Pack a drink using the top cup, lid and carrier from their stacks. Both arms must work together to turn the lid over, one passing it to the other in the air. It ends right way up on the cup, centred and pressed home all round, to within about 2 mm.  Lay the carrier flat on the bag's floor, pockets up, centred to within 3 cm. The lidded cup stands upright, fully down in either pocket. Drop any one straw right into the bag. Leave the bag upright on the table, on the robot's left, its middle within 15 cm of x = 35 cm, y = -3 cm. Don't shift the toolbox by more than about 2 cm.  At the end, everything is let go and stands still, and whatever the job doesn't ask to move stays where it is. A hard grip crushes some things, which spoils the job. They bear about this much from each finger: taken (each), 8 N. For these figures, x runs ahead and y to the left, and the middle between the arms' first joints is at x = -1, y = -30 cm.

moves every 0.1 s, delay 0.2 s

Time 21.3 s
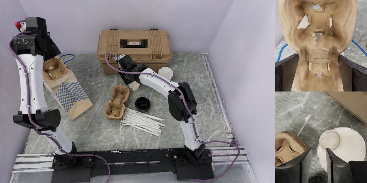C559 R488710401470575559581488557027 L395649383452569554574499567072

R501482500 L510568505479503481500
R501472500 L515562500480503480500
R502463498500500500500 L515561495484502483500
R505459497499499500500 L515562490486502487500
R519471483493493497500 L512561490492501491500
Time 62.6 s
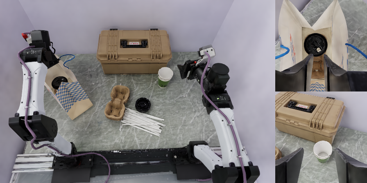C559 R556649382463507592593501537057 L397655386455564563578494562020

L569514454472539509500
L572510451475544510500
L571509452479545509500
L570510452481545508500
L567521456482541507500
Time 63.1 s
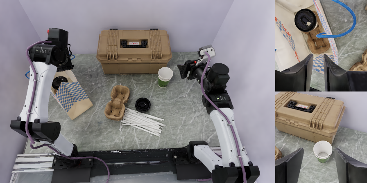C559 R556649382463507592593501537057 L423655374476576560597513522020

L566533460482537508500
L564545464482535508500
L564547468484533507500
L563548471486532506500
L565546475488532504500
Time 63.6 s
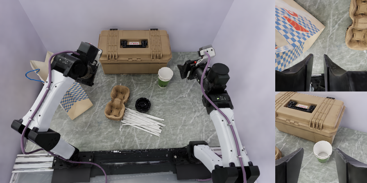C559 R556649382463507592593501537057 L448666360496586550593521470020

L568548477488532503500
L569551478488532504500
L571556479486535506500
L572558477484538507500
L571558476483542507500
